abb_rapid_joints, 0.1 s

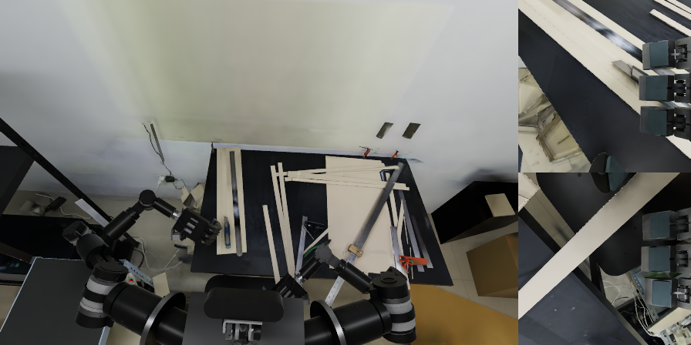R joints 117 -53 -137 -89 113 82 -117, 113 -126 3, 45 14 -88, 21 -98 -5, 43, tips -111 -63 133, -109 -112 133, -85 -132 133, -62 -150 125. L joints -112 -27 -58 87 -130 -82 -57, 359 258 86, 49 7 -87, 16 -99 2, 43, tips -110 65 132, -108 113 133, -85 132 132, -62 152 125. Camera -87 -24 1340, 54 1 -84, 5 -100 2
T_ROB_R: MoveAbsJ [117.3,-53.1,-137.2,-89.1,113.2,81.6,-116.7], vmax, fine, tool0;
T_ROB_R: g_MoveTo 42.6;
T_ROB_R: Set_thumb [-111.3,-63.0,132.5];
T_ROB_R: Set_index [-108.9,-112.0,132.9];
T_ROB_R: Set_middle [-85.4,-131.6,132.6];
T_ROB_R: Set_ring [-62.0,-150.1,125.1];
T_ROB_L: MoveAbsJ [-112.1,-27.4,-58.1,87.0,-129.7,-82.0,-57.1], vmax, fine, tool0;
T_ROB_L: g_MoveTo 42.5;
T_ROB_L: Set_thumb [-110.0,64.9,131.6];
T_ROB_L: Set_index [-108.4,112.8,132.6];
T_ROB_L: Set_middle [-84.9,132.4,132.0];
T_ROB_L: Set_ring [-62.2,151.8,124.8];

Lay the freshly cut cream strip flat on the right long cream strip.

T_ROB_R: MoveAbsJ [118.7,-53.3,-137.1,-87.9,113.8,82.4,-116.5], vmax, fine, tool0;
T_ROB_R: g_MoveTo 42.1;
T_ROB_R: Set_thumb [-111.3,-63.3,132.3];
T_ROB_R: Set_index [-108.9,-112.0,133.0];
T_ROB_R: Set_middle [-85.1,-131.2,132.5];
T_ROB_R: Set_ring [-61.4,-149.3,124.9];
T_ROB_L: g_MoveTo 41.9;
T_ROB_L: Set_thumb [-110.0,65.4,131.3];
T_ROB_L: Set_index [-108.3,112.8,132.7];
T_ROB_L: Set_middle [-85.3,132.9,132.1];
T_ROB_L: Set_ring [-62.5,152.3,124.9];
